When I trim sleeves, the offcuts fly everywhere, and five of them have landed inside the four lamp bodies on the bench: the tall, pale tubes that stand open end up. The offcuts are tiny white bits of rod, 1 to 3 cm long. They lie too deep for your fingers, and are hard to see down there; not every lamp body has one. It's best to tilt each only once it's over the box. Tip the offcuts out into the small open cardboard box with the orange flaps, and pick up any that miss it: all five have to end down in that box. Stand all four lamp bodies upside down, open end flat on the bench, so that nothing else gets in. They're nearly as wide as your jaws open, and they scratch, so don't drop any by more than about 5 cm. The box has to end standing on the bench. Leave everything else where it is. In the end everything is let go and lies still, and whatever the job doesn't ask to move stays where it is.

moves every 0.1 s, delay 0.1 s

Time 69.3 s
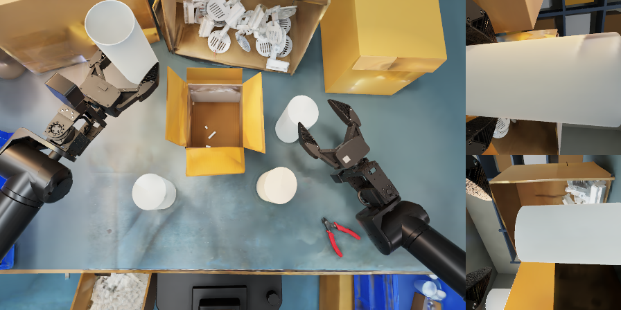C580 R554661308439495579421500438092e624620195 L456651337552512585585500448088e389631203

L521487514
L522489514
L523491514
L523490515
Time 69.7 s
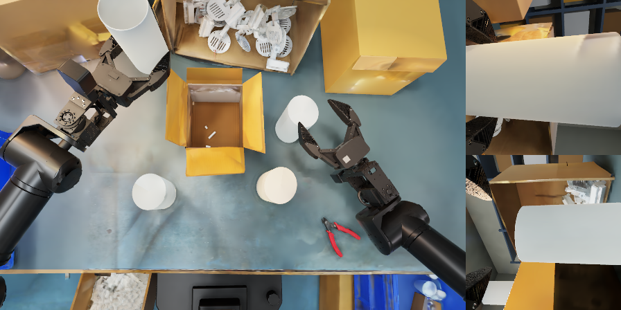C580 R554661308439495579421500438092e624620195 L464647342552511585585499448088e393632208

L521491513
L518492512501499500490
L510496507513502520490
L504500502525505540490
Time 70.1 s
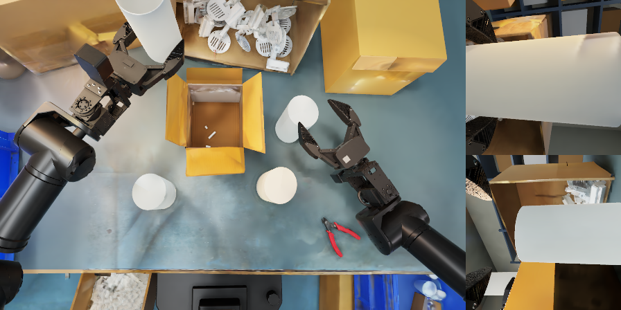C580 R554661308439495579421500438092e624620195 L471643347551510585585506448088e398632214

L500502499528506547490
L501502499528506547490
L501501499529506547490
L500502499529506547490
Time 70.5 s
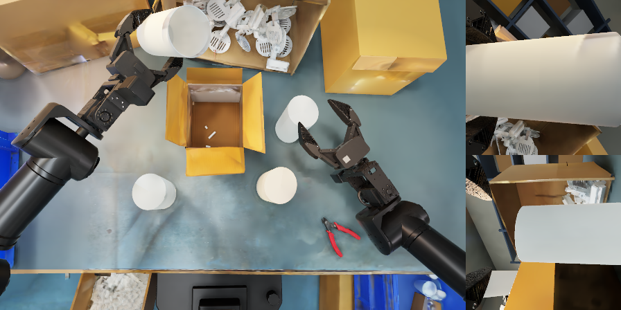C580 R554661308439495579421500438092e624620195 L472643347551510585553575460088e396627216

L499503499528506547490
L498502500528505547490
L499491501522503534490
L503482499514502521490
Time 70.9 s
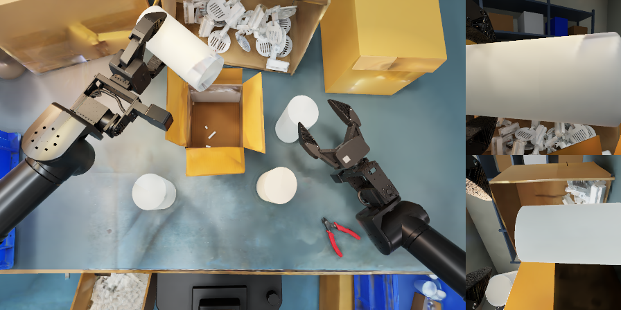C580 R554661308439495579421500438092e624620195 L472643347552510585490599494088e394622218

L505475498512502516490
L505475497513502516490
L506477496513501516490
L507478495512501516490
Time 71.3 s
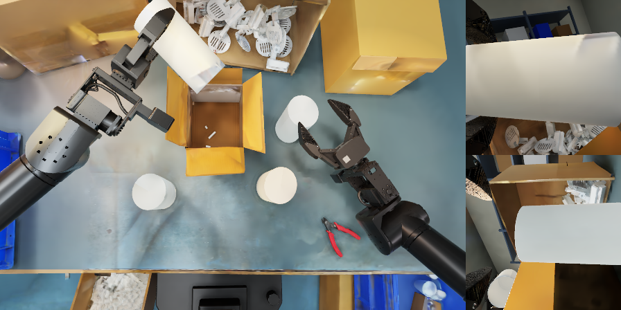C580 R554661308439495579421500438092e624620195 L474634346552508585465593513088e392618219

L510479493512501516490
L509480493513501515490
L513483491512501515490
L514485489512501516490
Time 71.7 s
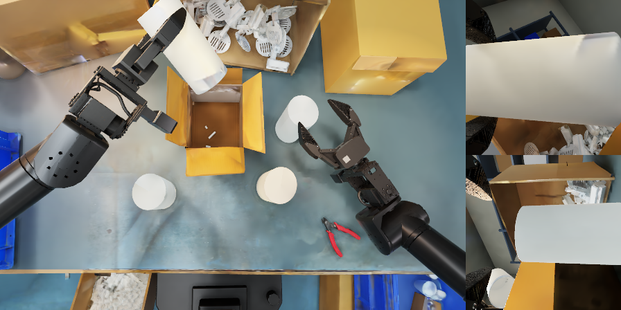C580 R554661308439495579421500438092e624620195 L479626343552505585446579528088e392615220

L517485487513501516490
L517487487513500516490
L519489485512501515490
L522490484512501515490
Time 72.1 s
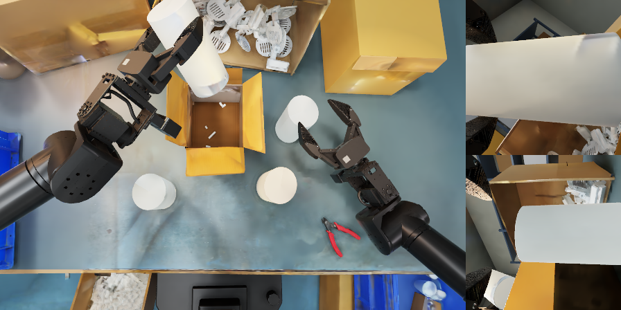C580 R554661308439495579421500438092e624620195 L485621338551503586429558541088e392613221

L514494490507501509490
L513497491506501507490
L512496491508500510490
L515497490508501510490
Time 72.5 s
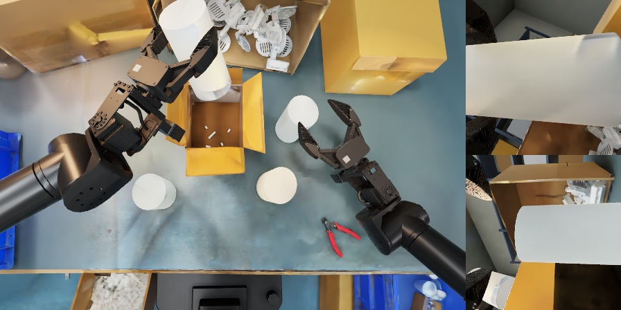C580 R554661308439495579421500438092e624620195 L491619334551501586421541547088e392612222

L509497494504501505490
L506499495503500504490
L507499495504500505490
L509499494504501505490
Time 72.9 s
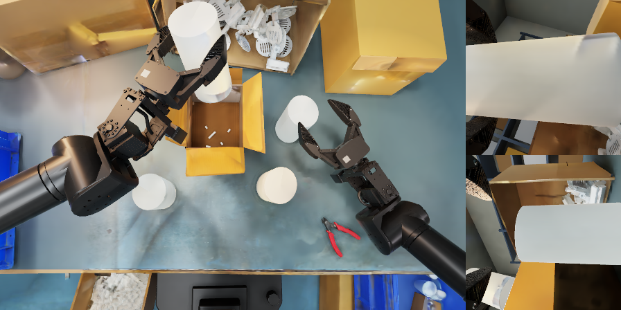C580 R554661308439495579421500438092e624620195 L494618331552500586418530549088e393612223

L508499494504500504490
L507499495504500504490
L508499494504501505490
L505499496503500504490
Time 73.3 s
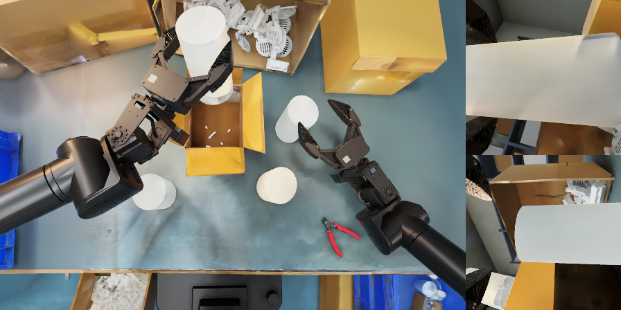C580 R554661308439495579421500438092e624620195 L497619329552499586417522551088e394612224

L503498498
L502499499
L502499499
hold
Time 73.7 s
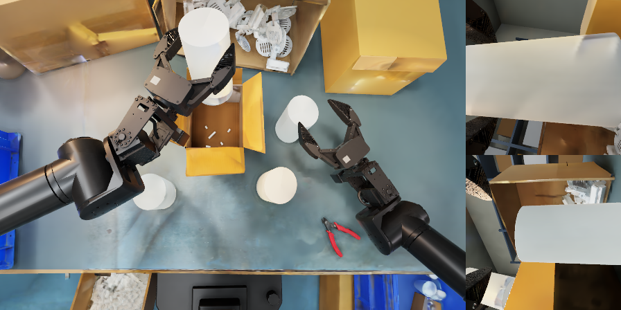C580 R554661308439495579421500438092e624620195 L498619329552499586416519551088e394611224

hold
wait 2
L488499498501502500490
L477500497501503501490
L464502498501502501490
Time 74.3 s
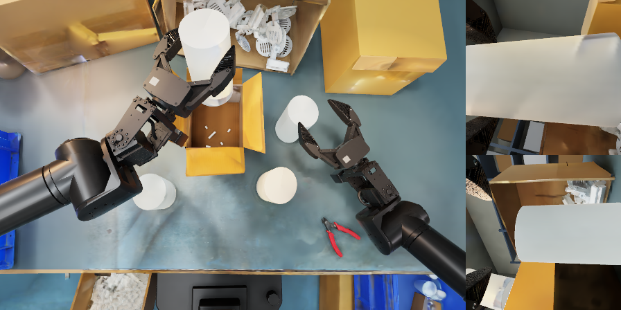C580 R554661308439495579421500438092e624620195 L496618328554498584417518553088e392611222

L463502496501502501490
L461503496501502501490
L461503496501503501490
L461503496500503502490
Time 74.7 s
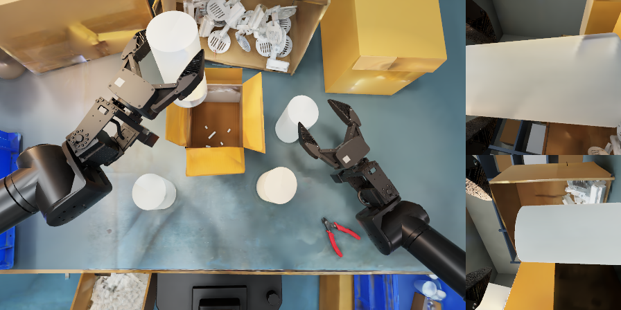C580 R554661308439495579421500438092e624620195 L483618326558497581420515558088e384609213

L460504496500502502490
L460505496501502501490
L461508496501502501490
L462513496501502502490
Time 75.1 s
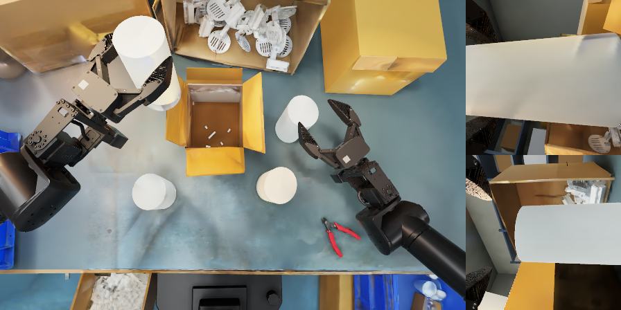C580 R554661308439495579421500438092e624620195 L469619323563497578423513562088e378606205

L464516496501502502490
L469524495501502502490
L473529494501502502490
L479534494501502502490
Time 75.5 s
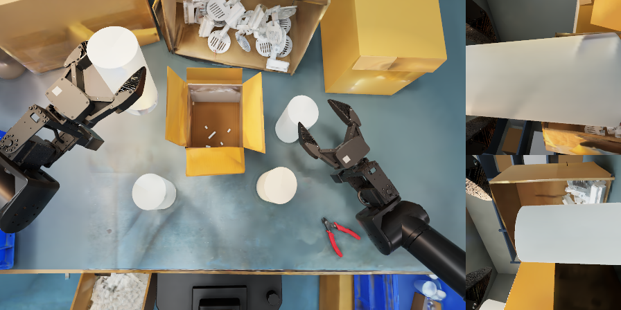C580 R554661308439495579421500438092e624620195 L457625320566496575426509566088e376606199

L482537495
L488538495500501501490
L491539494500502501490
L492539495500501501490
